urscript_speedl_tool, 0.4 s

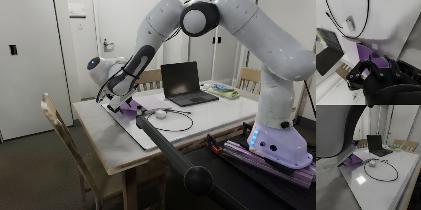R -173 439 1051, 28 81 51, -74 52 -43, 52. Camera 494, 0 37 93, 100 0 0

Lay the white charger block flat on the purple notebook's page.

speedl(in_tool([-0.001, 0.000, -0.001, -0.01, -0.01, -0.01]), a=5)
rq_move(101)
